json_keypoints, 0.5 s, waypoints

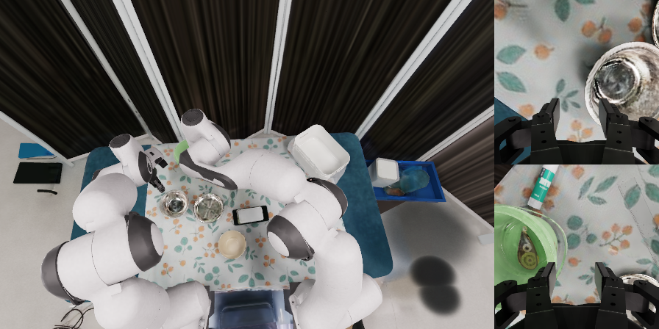R 558 173 181, 5 2 -100, -67 -74 -5, 38. L 460 380 118, -14 -10 -99, -70 -70 17, 38. Camera 70 15 1187, 41 -2 -91, -4 -100 0
{"right": {"points": [552.3, 170.5, 300.9, 577.3, 195.0, 182.5, 538.4, 151.7, 179.7]}, "left": {"points": [476.8, 391.9, 236.3, 439.8, 360.0, 122.9, 480.6, 400.5, 113.2]}}

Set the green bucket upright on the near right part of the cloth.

{"right": {"points": [571.7, 189.2, 305.5, 591.3, 215.5, 186.5, 556.3, 168.8, 184.7]}, "left": {"points": [465.4, 388.0, 240.6, 430.1, 353.9, 127.2, 471.9, 393.5, 117.4]}}
